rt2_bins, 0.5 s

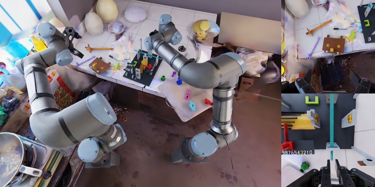R 702 -157 154, 1 0 -100, 89 -46 1, 15. L 578 419 333, 39 -1 -92, -51 -84 -21, 88. Camera -122 18 1068, 47 0 -89, -4 -100 -2

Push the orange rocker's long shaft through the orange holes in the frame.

0 128 128 127 128 128 128 209 153 119 101 136 131 110 0
